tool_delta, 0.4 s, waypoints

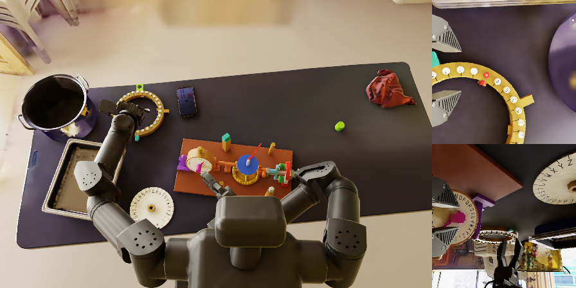R -66 1234 377, -60 40 70, -26 -92 31, 29. L -410 1297 623, -24 97 8, 32 0 95, 58. Camera 1351, -2 92 39, 100 2 0

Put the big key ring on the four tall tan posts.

R490508410551521514533 L501498539501500500499
